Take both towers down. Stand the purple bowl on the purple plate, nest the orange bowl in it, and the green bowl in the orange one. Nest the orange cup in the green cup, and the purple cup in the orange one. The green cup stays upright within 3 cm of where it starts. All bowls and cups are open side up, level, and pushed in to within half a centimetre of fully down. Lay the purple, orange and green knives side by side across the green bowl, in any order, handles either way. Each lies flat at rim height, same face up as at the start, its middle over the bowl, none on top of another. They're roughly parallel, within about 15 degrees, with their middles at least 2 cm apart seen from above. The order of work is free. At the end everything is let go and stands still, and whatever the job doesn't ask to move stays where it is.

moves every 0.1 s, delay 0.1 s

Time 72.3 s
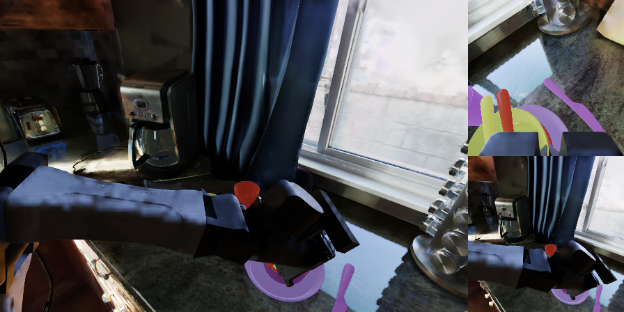C529 R537599323572560534524524406001

R500516502499497503499
R499515502499498503515
R499511502500498503515
R499505501500499501514
hold
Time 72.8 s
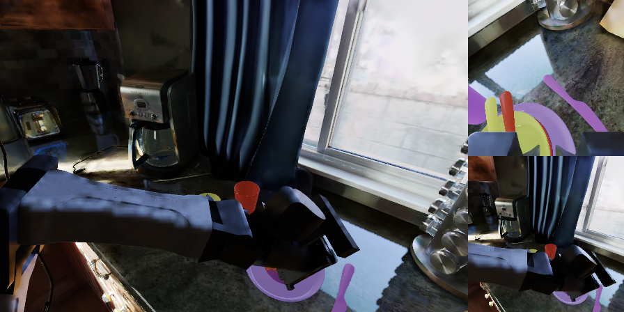C529 R537603323570562535525525407016

hold
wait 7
R501487496
R502473492
R505470486498493497506
R510469482497487493506
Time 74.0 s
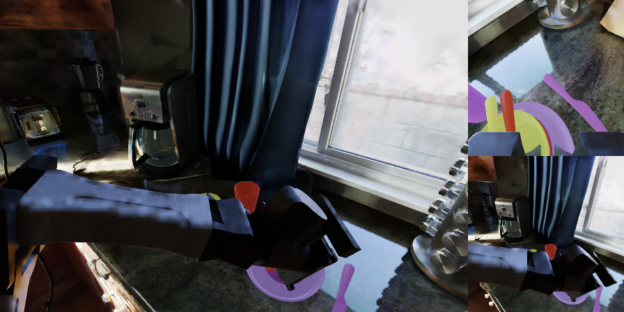C529 R538599322570561536527524407018

R509485481495482492510
R507500484494479492505
R506513489494477492510
R508516492494475491506
R509516493495476490510
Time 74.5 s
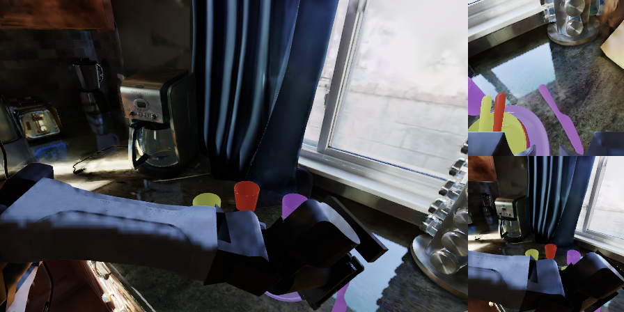C529 R542598313567557548548515414034

R509515494495479490505
R508511496496483490500
R507505499498486491500
R506503501498488492504
R505504500499491493500
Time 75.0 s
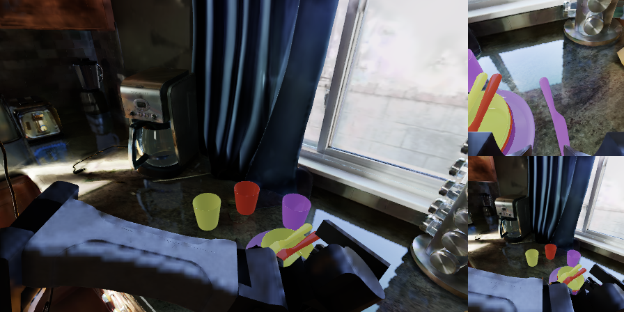C529 R544605311561553558565507425040

R505506499499492495500
R505507498499493496500
R504508497499494496500
R505507497499494496500
R504502498500495496500
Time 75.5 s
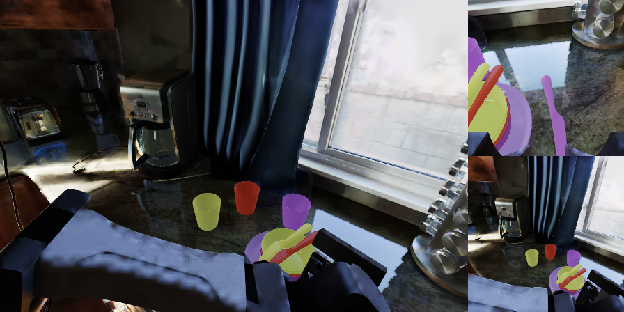C529 R545608310559552562571503430043

R503501500500497497500
R503499501
R502499501
hold
hold
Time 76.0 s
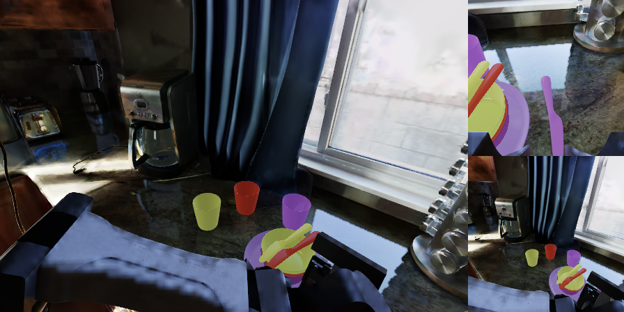C529 R546608309559551563573501431043

hold
hold
hold
hold
hold
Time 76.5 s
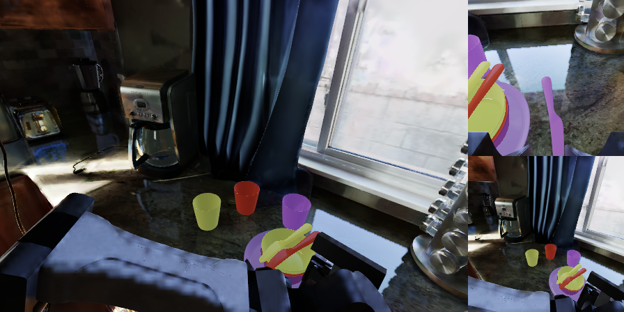C529 R546608310558550564573502432043

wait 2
R510502507
R519504513500499500500
R527505519
R527504522
R520501523500499501500
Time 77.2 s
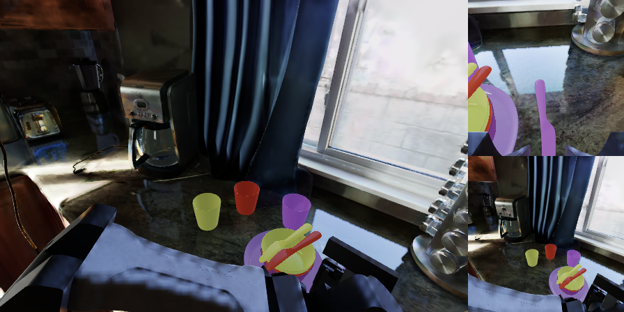C529 R554611312559549565574500433043

R511505516
R505509508499501503500
R501513502499502504500
R501510501499502503500
R502508500499502502500
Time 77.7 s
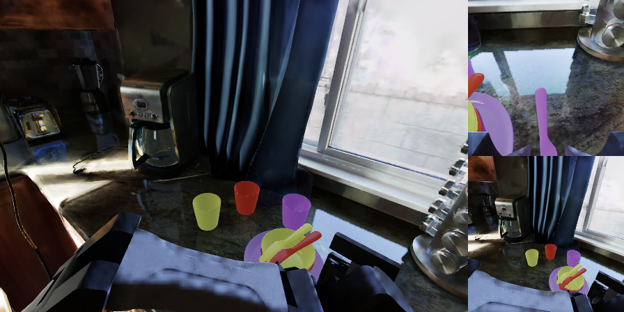C529 R557616316556550566576501435043

R502505500
R502506500
R502508500
R501510500
R500509500
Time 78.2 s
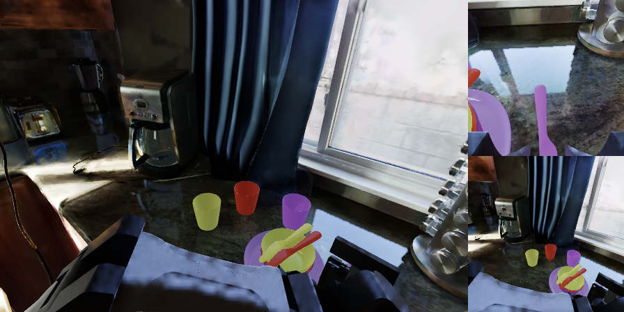C529 R557617316557549566576501435043

R499509500
R500507501
R500505501
R500506501
R499505501
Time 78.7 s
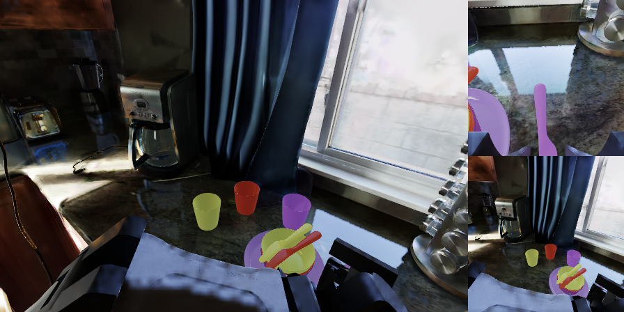C529 R557618316557549566576501435043

R499505500
R500504499
R499503499
R499503499
R499503499
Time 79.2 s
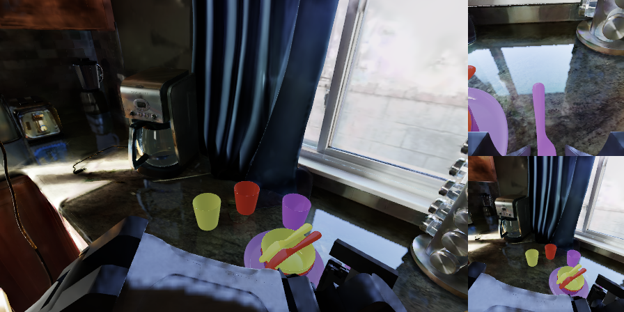C529 R558618316557550565575501434043

R499503500
R499503500
R499503500
R499503500
R499503500
R499503500
R499503500
R499502500500501501460
R499503500500500501460
R497503502501499502470
R496502502501499502481
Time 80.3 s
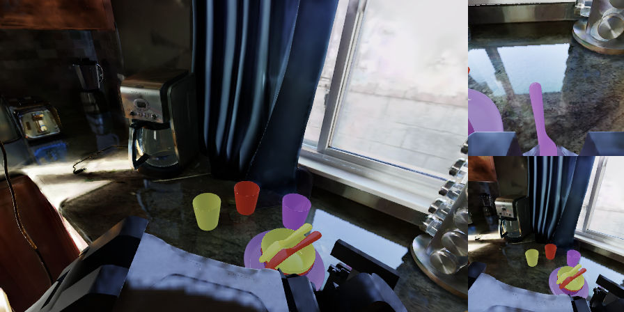C529 R558618315559550563573500432019

R496502502501499502481
R496502502501499502481
R496502502
R496502502
R496502502
R496502502
R497502502
R497502502
R497502502
R497502502
R497502502
R497502502
R497502502
R497502501
R497502501
R498502501
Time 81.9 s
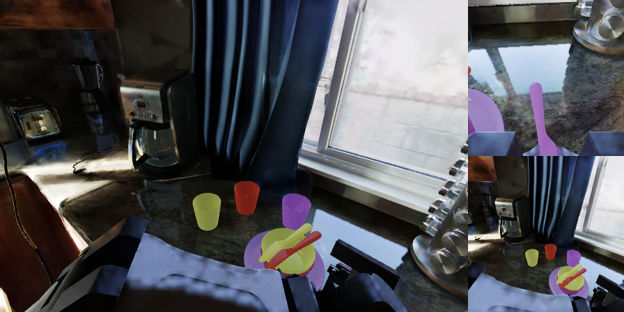C529 R558618315558550564574500432019

R498502501
R498502501
R498502501
R498502501
R498502501
R498502501
R498502501
R498502501
R499502500
R499487500500500499490
R499472500500500498490
R498455500501500496490
R499438500501500495490
R503421499502500492490
R510422498501501487490
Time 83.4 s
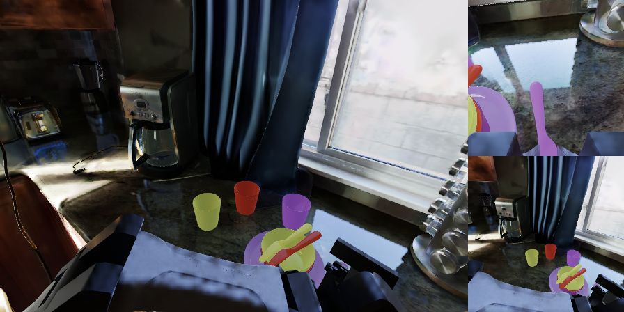C529 R553617317551555566574511434019

R518425496500502482490
R521415494500502479490
R523417493499502477490
R527417493499502475490
R526428492499502475490
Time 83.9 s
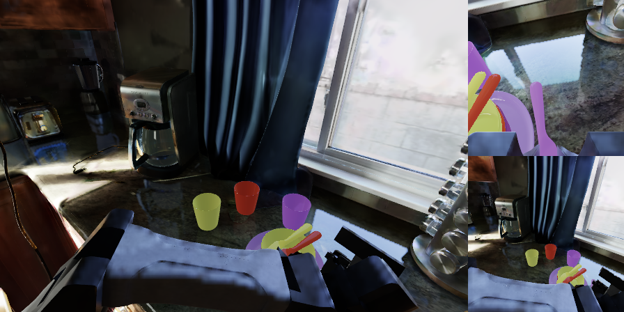C529 R551610318549556567574515434019

R525433492498502477490
R526434492498502476490
R527433492498502475490
R519419493498505476490
R516429494498505479490
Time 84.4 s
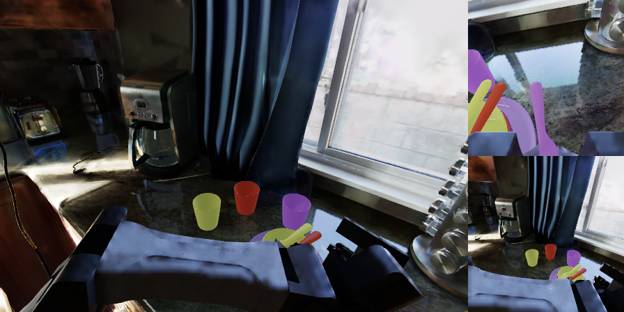C529 R551605318551554567574513434019

R508426496499506483490
R497443499499510488490
R485461502499513494490
R475480505498516497490
R477490506499517497490
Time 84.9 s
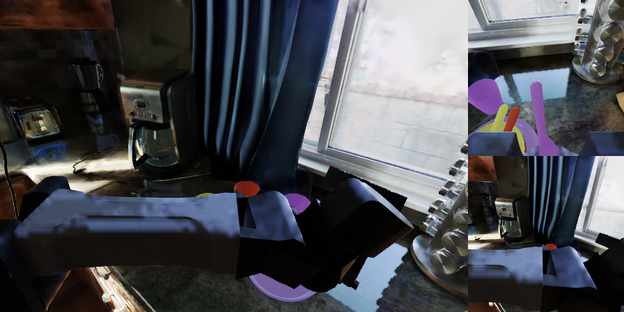C529 R546582318562548562570503428019

R481496504499518496490
R488497500499518495490
R494496497499517493490
R501493496499514492490
R504495496500512493490
